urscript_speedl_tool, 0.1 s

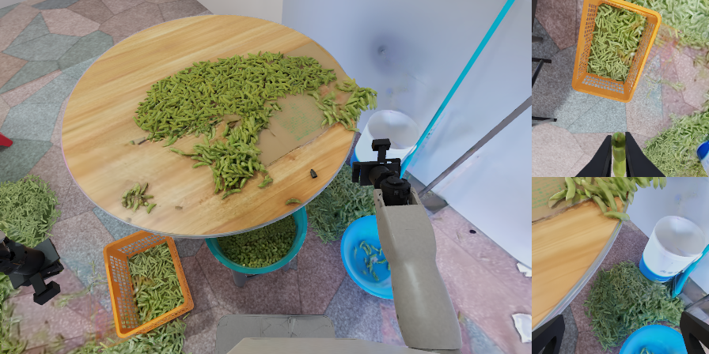R 341 707 440, 8 60 80, 99 -14 0, 89. L -545 739 121, 0 100 0, -74 0 -67, 11. Base. Camera 795, 1 88 48, 100 -1 0

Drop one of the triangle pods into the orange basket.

speedl(in_tool([0.000, 0.000, 0.000, 0.00, 0.00, 0.00]), a=5) # right
rq_move(2) # right
speedl(in_tool([0.006, -0.002, 0.003, 0.00, 0.00, 0.00]), a=5) # left
rq_move(227) # left
set_base([0.000, 0.000, 0.00])
